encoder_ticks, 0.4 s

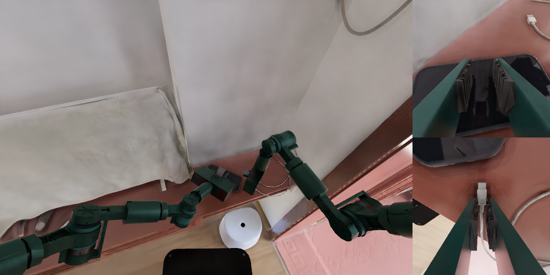R joints -74 92 82 -77 2 93 -33, 416 -201 22, 0 0 -100, 83 -55 0, 9. L joints 51 106 2 -32 17 35 -92, 467 -80 37, 64 -44 -63, -57 -82 -1, 23. Torso joints 41. Base. Camera 63 -3 832, 61 0 -79, -1 -100 -1
1208,3090,2979,1167,2066,3110,1676,9,2623,3255,2076,1679,2245,2444,1006,23,41,0,0,2048

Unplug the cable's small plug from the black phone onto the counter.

1222,3105,3031,1191,2038,3106,1768,0,2623,3256,2076,1680,2245,2444,1006,21,41,0,0,2048
